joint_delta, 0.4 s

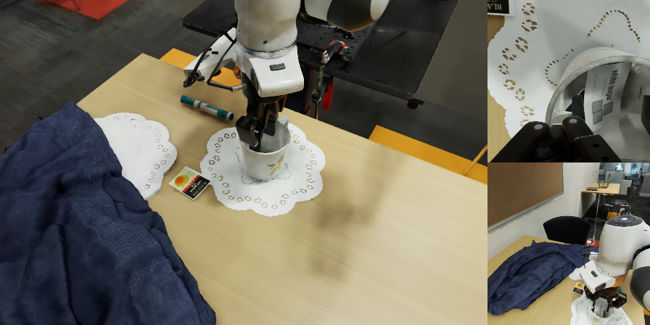R joints 29 27 -15 -138 23 162 -96, 472 82 79, 0 0 -100, -100 3 0, 47. Camera 937 309 615, -56 -32 -76, -49 87 -1

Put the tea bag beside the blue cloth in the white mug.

R532451456489467460522499
